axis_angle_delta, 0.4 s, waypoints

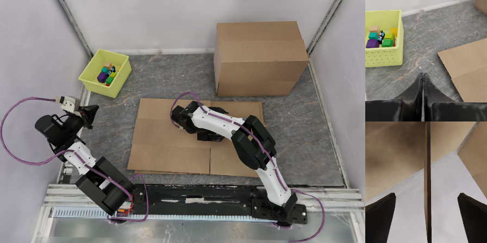R 306 -81 86, 48 -50 -72, 85 7 52, 84. L 266 418 204, 95 -30 -7, -30 -95 1, 0. Camera -166 -6 977, 46 10 -88, 13 -99 -4

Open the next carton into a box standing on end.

right position: 0.5 -0.9 -0.7; rotation: 0.96 0.05 -0.28 1.2; gripper: 4.3
left position: 0.0 0.0 0.0; rotation: -0.83 0.55 0.00 0.1
